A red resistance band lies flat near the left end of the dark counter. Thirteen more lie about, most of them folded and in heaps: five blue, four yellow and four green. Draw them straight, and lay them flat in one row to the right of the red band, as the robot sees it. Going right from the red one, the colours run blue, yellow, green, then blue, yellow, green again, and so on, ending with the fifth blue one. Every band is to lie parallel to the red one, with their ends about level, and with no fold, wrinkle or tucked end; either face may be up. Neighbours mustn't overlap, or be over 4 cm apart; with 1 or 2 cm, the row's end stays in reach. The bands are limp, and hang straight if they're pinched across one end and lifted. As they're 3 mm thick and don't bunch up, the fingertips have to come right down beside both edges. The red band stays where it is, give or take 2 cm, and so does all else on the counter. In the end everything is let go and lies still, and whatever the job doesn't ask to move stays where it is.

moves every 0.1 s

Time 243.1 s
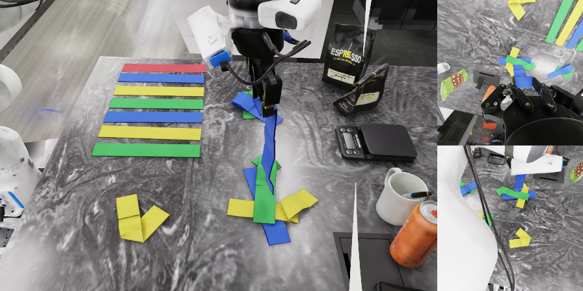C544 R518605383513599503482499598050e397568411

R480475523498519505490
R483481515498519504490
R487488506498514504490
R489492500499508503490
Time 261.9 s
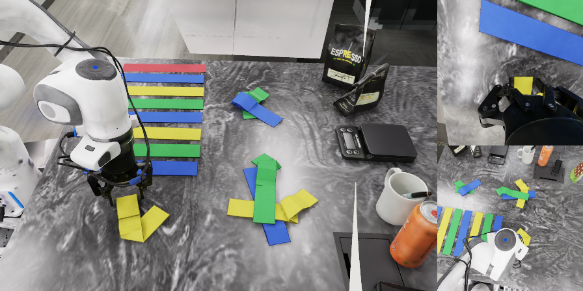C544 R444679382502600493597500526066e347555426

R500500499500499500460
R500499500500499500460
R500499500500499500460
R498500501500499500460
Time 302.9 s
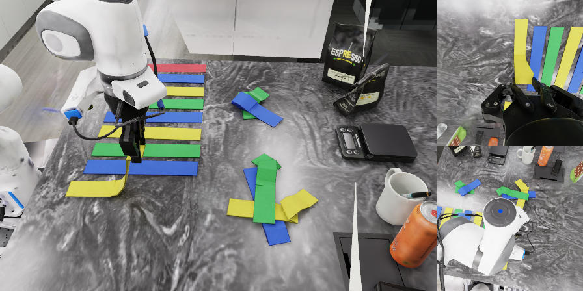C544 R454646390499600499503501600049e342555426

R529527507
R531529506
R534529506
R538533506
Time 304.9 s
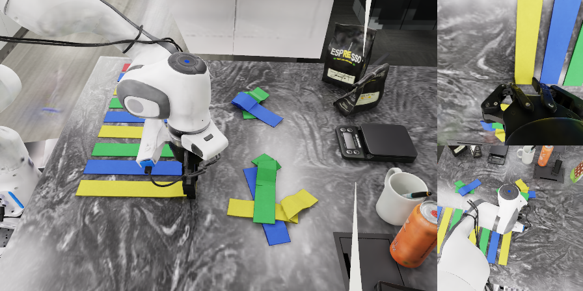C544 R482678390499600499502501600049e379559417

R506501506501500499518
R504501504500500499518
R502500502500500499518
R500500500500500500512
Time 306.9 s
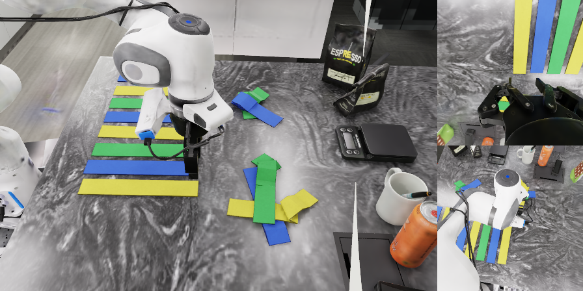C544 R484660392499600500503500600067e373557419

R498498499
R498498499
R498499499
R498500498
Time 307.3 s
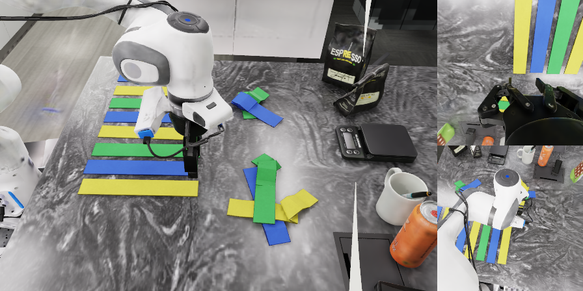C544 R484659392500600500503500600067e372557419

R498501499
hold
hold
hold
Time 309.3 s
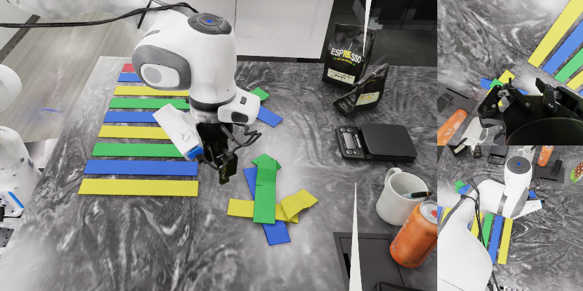C544 R497656384504600499452503588067e382560416

R544503479498465502500e543521486
R543504479498465502500e543523486
R542505479498465502500e541524487
R541506480498466502500e540525487
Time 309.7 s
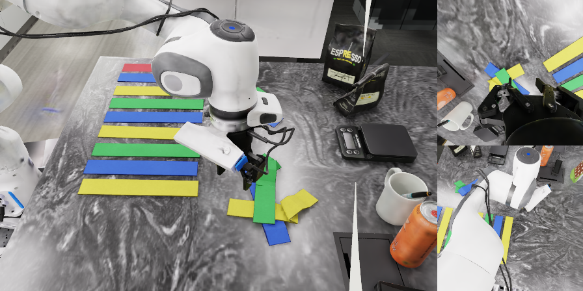C544 R508656378505600498421505561067e391565412

R539506480498467502500e538525487
R537507481498469501500e536525488
R534507482497471501500e533525489
R530507484497474502500e530524490
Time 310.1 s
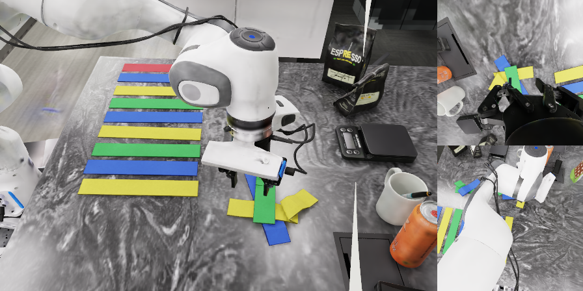C544 R516657372506600498406506534067e399569409

R527507486498477502500e528522491
R524506488498481502500e525521492
R520506490499485502500e521518493
R516505493499490502500e517515495
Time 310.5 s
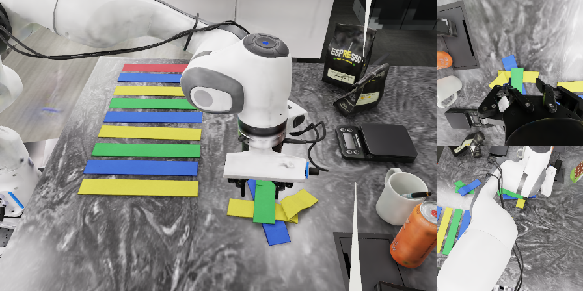C544 R521658369506600497402506516067e403573408

R512505495499494501500e513512496
R509504497499497501500
R507504499
R506503499
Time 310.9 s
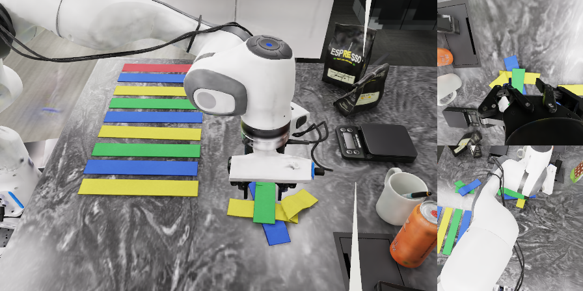C544 R522658368506600497401506511067e404574407

R506503499
R505504500
R504503500
R503502501
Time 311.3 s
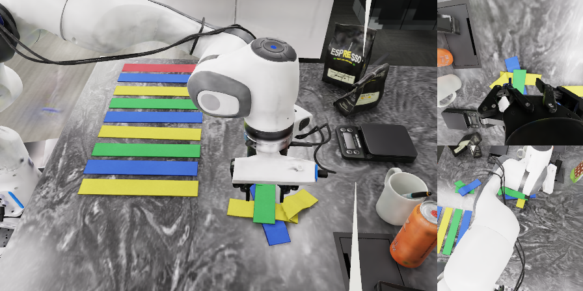C544 R523659368505600496401506511067e406575407

R502500502
R501499502
R499499502
hold
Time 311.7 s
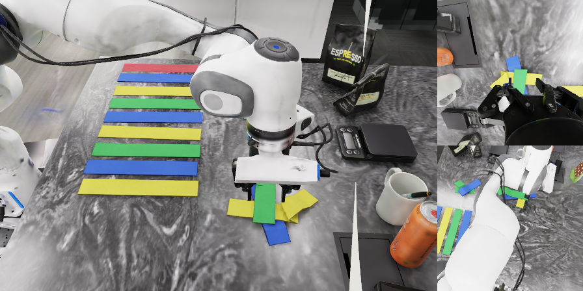C544 R524659368505600496401505511067e406576407

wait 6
R499514500500502500500
R499526499
R500531499500502499500
R504533497500503497500
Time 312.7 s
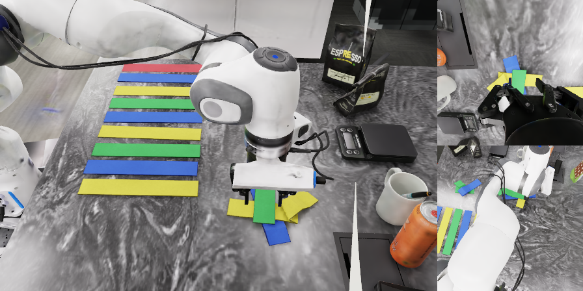C544 R523665368504600497401504512067e407576406

R505531497499503497500
R505526497499503496500
R505520497499502497500
R505516497499502497500
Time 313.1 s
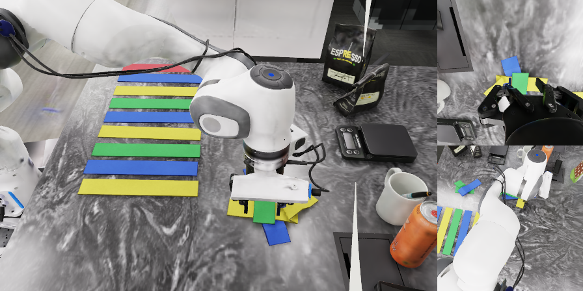C544 R523672368504600497401505513067e408577406

R505513496499502497500
R505512496499501497500
R505511496
R505510496
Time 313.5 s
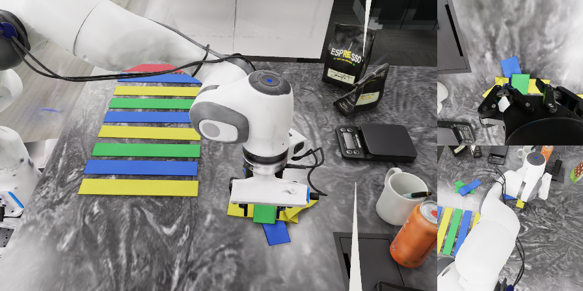C544 R523675368505600497401505513067e408578406

R505509496
R505508496
R505507496
R505506496
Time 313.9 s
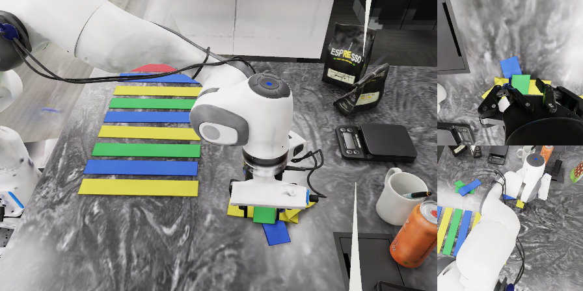C544 R523676368505600497401505513067e409578406

R505505496
R505505496
R504504497
R502503497
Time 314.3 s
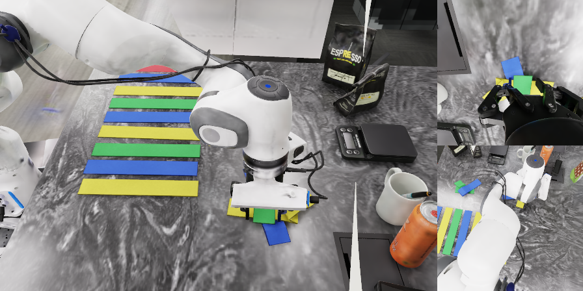C544 R524677368507600496401507514067e409578406

R501501498
hold
hold
R500499500500501500460
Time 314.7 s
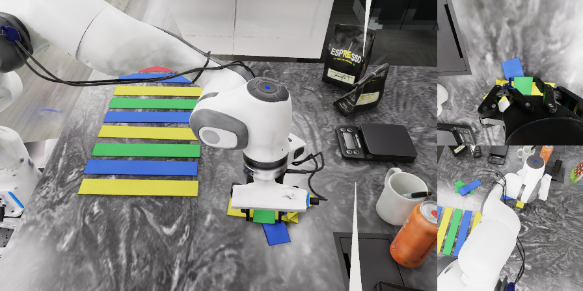C544 R524677367507600496401508514066e409579406

R500499500500500500460
R500499500500500500460
R498500500501500501460
R497500501501500501460
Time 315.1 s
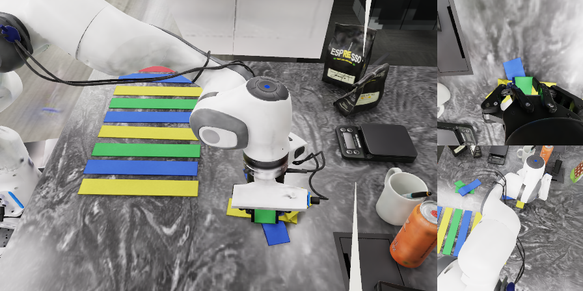C544 R525677367508600495401509514049e409579406

R497500501501500501460
R497500501501500501460
R497500501
R497500501
R497500501
R497500501
R497500501
R497500501
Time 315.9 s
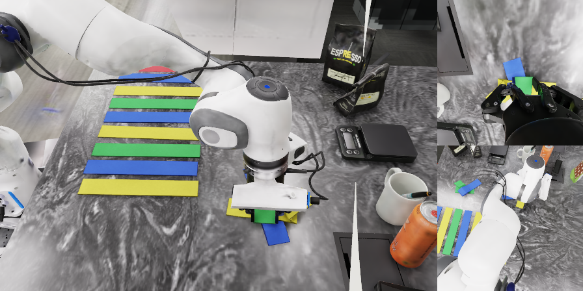C544 R525677367508600496401508514049e409579406

R497500501
R498500501
hold
hold
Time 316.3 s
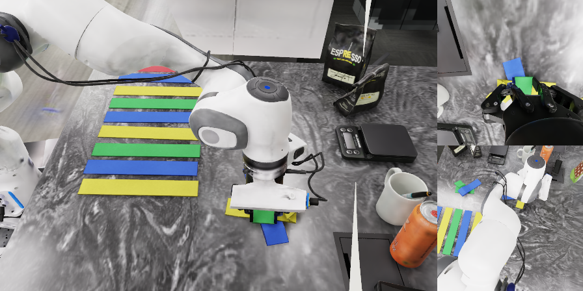C544 R524677367507600496401508515049e409578405

hold
hold
R500495501
R500490501
R499479501
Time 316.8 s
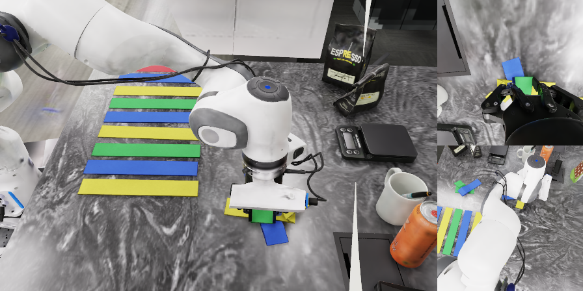C544 R523677368506600497401506515049e408578406

R501467501
R504451509
R507439518
R509430527500506498490
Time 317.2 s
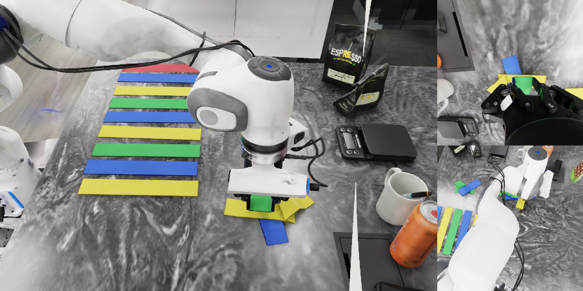C544 R522665370504600497401505515049e406575407

R511425534500513498490
R513424536500520498490
R514424537500523497490
R514425535500524497490
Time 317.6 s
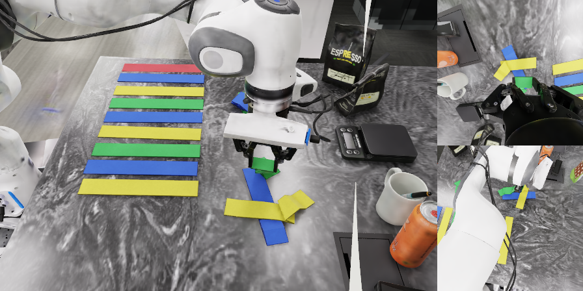C544 R522643381503600498405504531049e403572411

R514426533500525497490
R512428528500525496490
R511430523500526495490
R505436511501526493490
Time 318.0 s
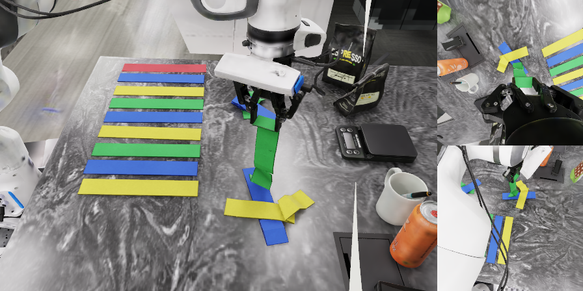C544 R522623390504600498415504552049e402571414

R499440502501526492490
R489447488501526493490
R481451479501526495490
R479459475502526496490
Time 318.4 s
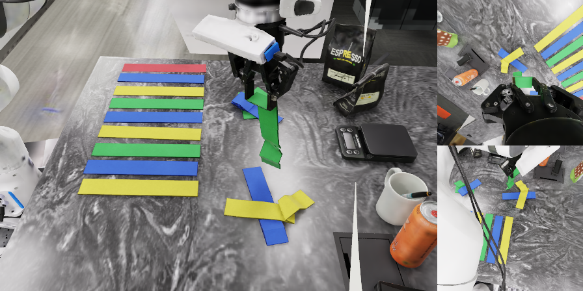C544 R518610389507600498428506569049e399569414

R480465475502525496490
R486473479502525497490
R491480484502525497490
R499487491501519498490
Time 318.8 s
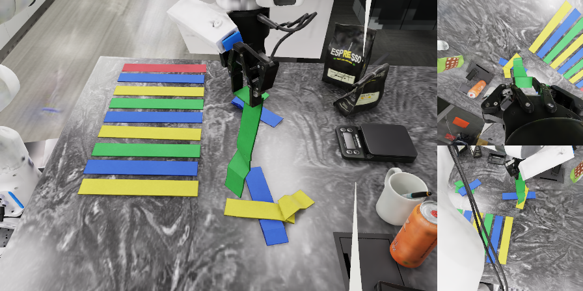C544 R510601381507600500448504585049e395566413

R504491496500512497490
R508494499499507497490
R509494499499505497490
R509494499499504497490
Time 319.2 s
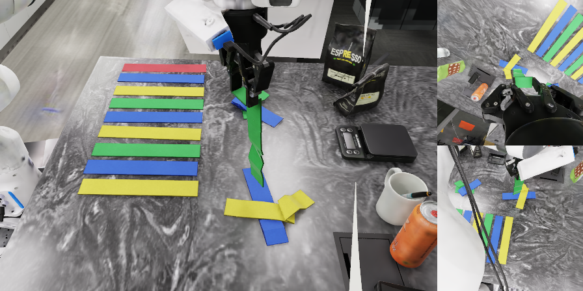C544 R509601381507600500453503588049e395566413

R509494499499503497490
R509495499499502497490
R508496499
R507499499
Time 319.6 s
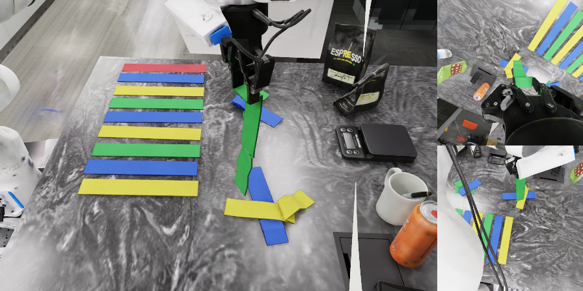C544 R510599381508600499455504589049e395566413

R506500499
R505501498
R503501499
R502501499
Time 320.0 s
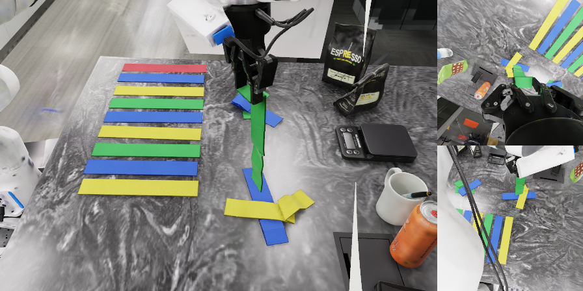C544 R511599381509600499455505589049e395567413

hold
hold
hold
hold
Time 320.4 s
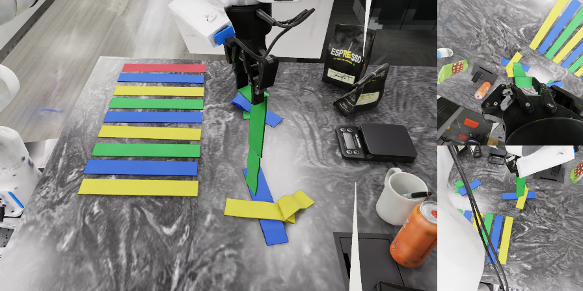C544 R512599381509600499455506589049e396567413

hold
hold
hold
hold
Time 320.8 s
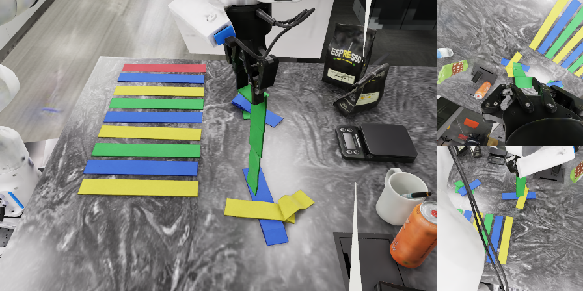C544 R512599381510600499455506589049e396567413

hold
hold
hold
hold
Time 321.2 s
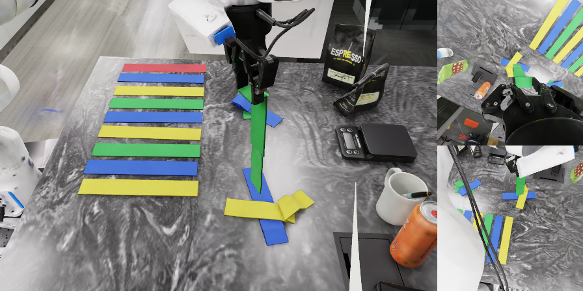C544 R512599381510600499455506589049e396567413

hold
hold
hold
hold
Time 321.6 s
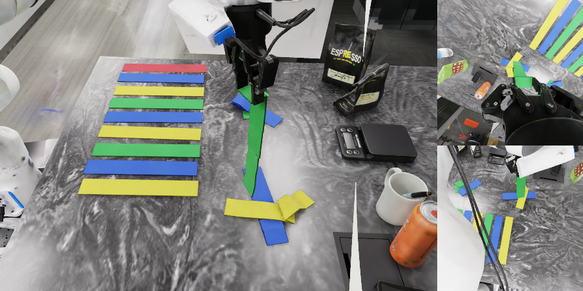C544 R512599381510600499455506589049e396567413

hold
hold
hold
hold
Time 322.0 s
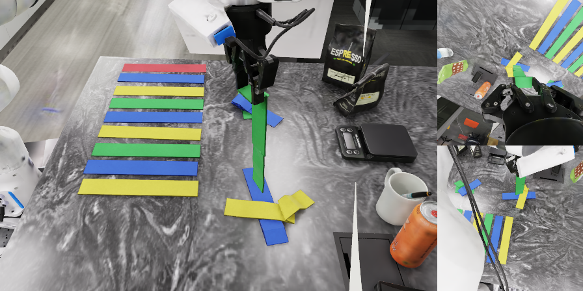C544 R512599381510600499455506589049e396567413

hold
hold
hold
hold
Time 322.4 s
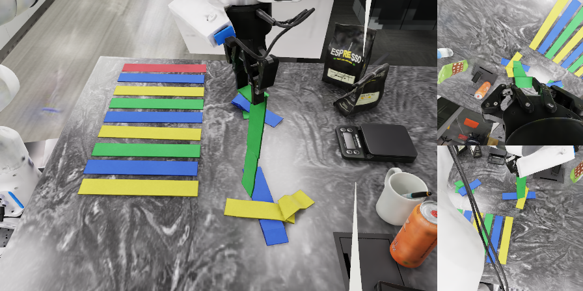C544 R512599381510600499455506589049e396567413

hold
hold
hold
hold
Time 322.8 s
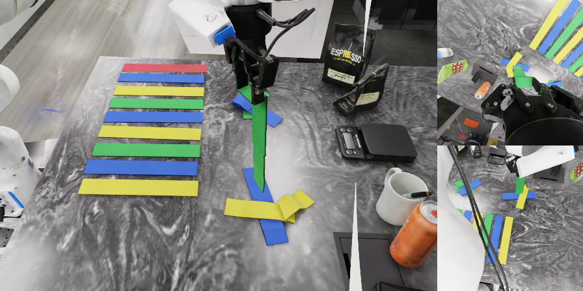C544 R512599381510600499455506589049e396567413

hold
hold
hold
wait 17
R498501499500507501490
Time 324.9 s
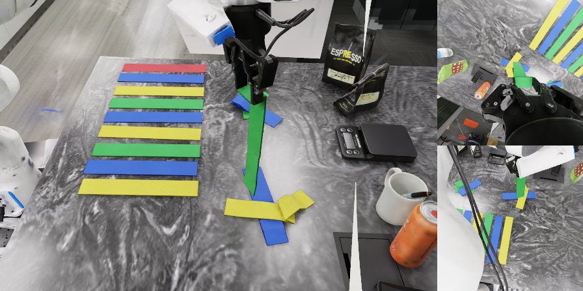C544 R511599381509600499455505589049e395567413

R497502498501514502490
R494506495501521503490
R494510493501524504490
R493515490500526505490
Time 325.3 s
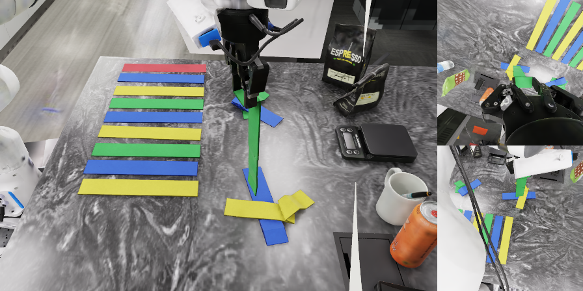C544 R509601380506600499471503596049e395567413

R492519488500526505490
R489526488499526504490
R486531488499526504490
R480535490498519503490
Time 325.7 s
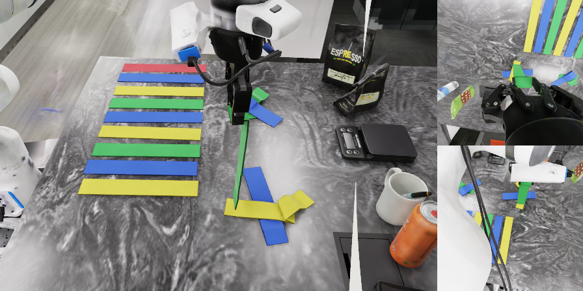C544 R505608376500600500494500600049e394566413

R475536493498512501490
R476529496498507499490
R467521499498505498490
R459514500498504498490
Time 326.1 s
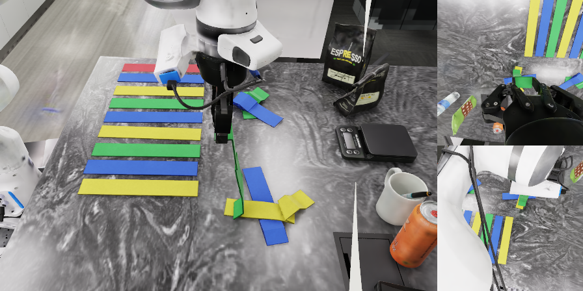C544 R497617375498600500500500600049e386562414

R463509501498503498490
R459504501498503497490
R457502501498502497490
R459502500498502497490
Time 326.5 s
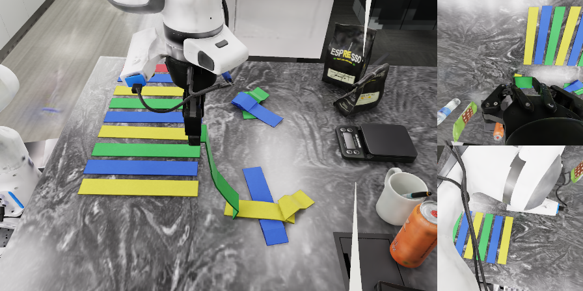C544 R485618375498600500501500600049e374557416

R458505499498502497490
R457509499497502497490
R462511498497501497490
R464519498497501497490
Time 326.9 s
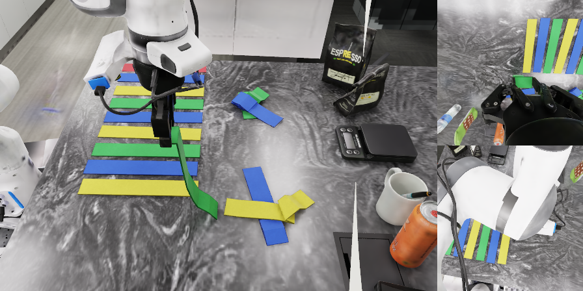C544 R472621376498600500501500600049e361555418

R466525497498501497490
R467530496498502497490
R467533495498501497490
R468534495498501497490
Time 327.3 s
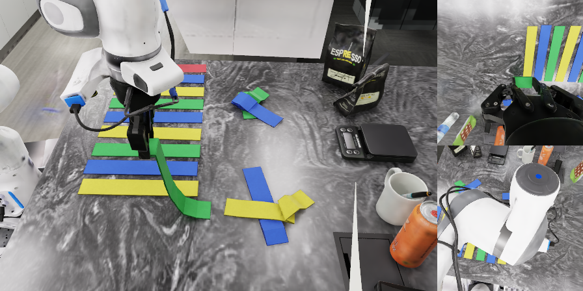C544 R462628377497600500502500600049e352555420

R469534495497501497490
R469534495497500497490
R469533495497500497490
R469533494497500497490
